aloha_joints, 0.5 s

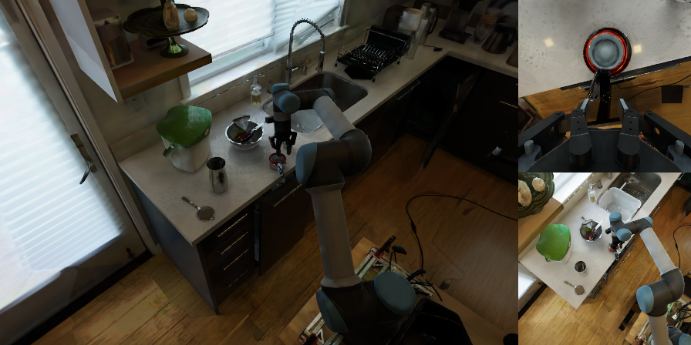R joints -213 -38 45 -75 -90 -15, 679 -281 127, -32 20 -92, -32 -94 -10, 40. Camera 15 514 1079, 50 -48 -73, -69 -72 0
[-3.716, -0.657, 0.782, -1.301, -1.576, -0.265, 0.47]

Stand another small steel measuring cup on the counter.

[-3.718, -0.667, 0.850, -1.358, -1.573, -0.258, 0.37]
